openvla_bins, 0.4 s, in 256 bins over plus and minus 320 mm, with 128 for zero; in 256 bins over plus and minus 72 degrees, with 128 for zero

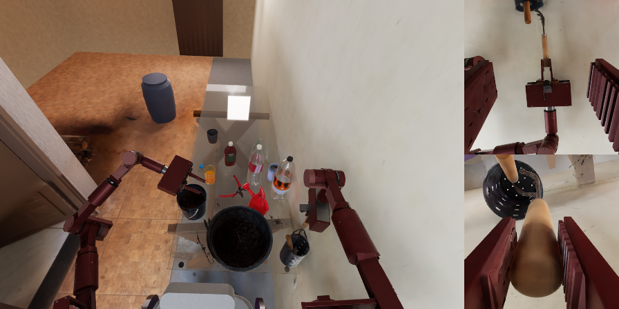R 308 255 845, 0 62 78, 20 -77 61, 21. L -141 140 927, 90 42 7, 33 -78 54, 49. Camera 1160, 3 -68 -73

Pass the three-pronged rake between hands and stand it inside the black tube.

128 131 132 128 128 128 28 128 128 128 128 128 128 138
